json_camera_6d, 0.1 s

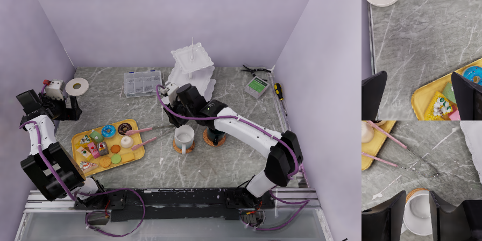R -29 -13 893, -60 -5 80, 62 -67 41, 35. L -475 -46 930, 7 -39 92, 100 9 -4, 90. Camera 944, 2 -52 -86
{"right": {"position": [-0.029, -0.013, 0.893], "rotation": [-0.515, -0.740, -0.432, 0.616, -0.670, 0.414], "gripper": 0.035}, "left": {"position": [-0.475, -0.046, 0.930], "rotation": [0.068, -0.917, -0.392, 0.995, 0.089, -0.037], "gripper": 0.090}}

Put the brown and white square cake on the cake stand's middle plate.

{"right": {"position": [-0.116, -0.006, 0.891], "rotation": [-0.534, -0.605, -0.591, 0.357, -0.795, 0.491], "gripper": 0.036}, "left": {"position": [-0.475, -0.046, 0.930], "rotation": [0.067, -0.918, -0.391, 0.995, 0.089, -0.039], "gripper": 0.090}}
